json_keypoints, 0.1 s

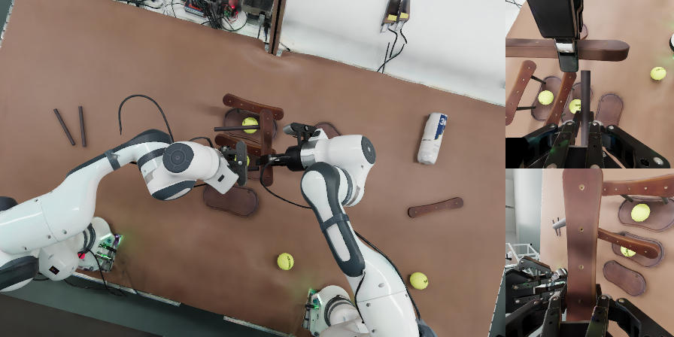R 453 -82 405, -22 66 -72, 23 -68 -69, 40. L 408 1 379, 7 -32 -95, -95 -30 3, 14. Camera 367 -64 1436, 6 1 -100, 28 -96 1
{"right": {"points": [479.7, -161.0, 491.9, 446.2, -61.9, 426.0, 459.9, -102.7, 384.7]}, "left": {"points": [398.9, 39.3, 492.9, 391.6, -3.7, 379.9, 423.9, 6.3, 379.0]}}

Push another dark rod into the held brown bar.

{"right": {"points": [479.7, -161.1, 492.1, 450.6, -75.6, 412.5, 455.2, -89.3, 398.6]}, "left": {"points": [396.3, 40.5, 494.8, 396.1, -0.3, 381.5, 415.2, 5.7, 381.1]}}
